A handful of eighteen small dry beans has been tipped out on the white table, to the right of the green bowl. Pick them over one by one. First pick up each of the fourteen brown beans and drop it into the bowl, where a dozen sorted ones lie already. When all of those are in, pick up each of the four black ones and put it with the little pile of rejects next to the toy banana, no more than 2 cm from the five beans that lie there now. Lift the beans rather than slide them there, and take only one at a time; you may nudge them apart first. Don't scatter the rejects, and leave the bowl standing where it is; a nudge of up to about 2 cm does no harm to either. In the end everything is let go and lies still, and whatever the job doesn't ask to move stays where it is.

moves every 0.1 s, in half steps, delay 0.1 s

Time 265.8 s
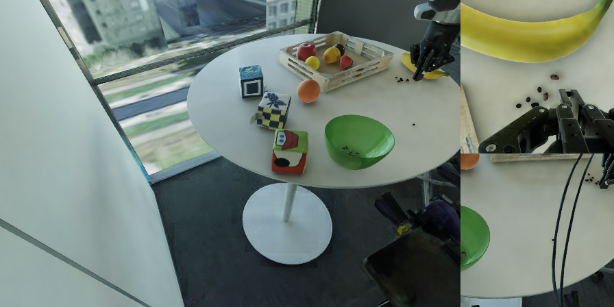C547 R644613427498600499533499405009e637480331

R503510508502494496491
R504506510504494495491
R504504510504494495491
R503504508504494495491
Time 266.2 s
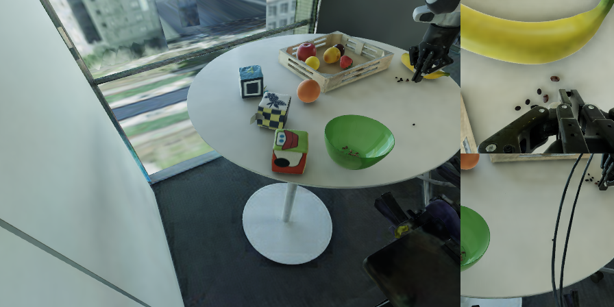C547 R644615427498600498533499405009e637481332

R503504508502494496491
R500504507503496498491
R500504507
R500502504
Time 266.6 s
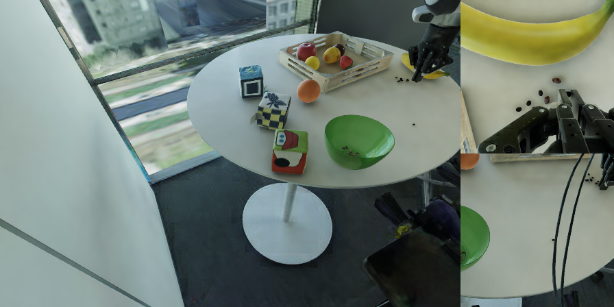C547 R645615428500600499534499406009e637481332

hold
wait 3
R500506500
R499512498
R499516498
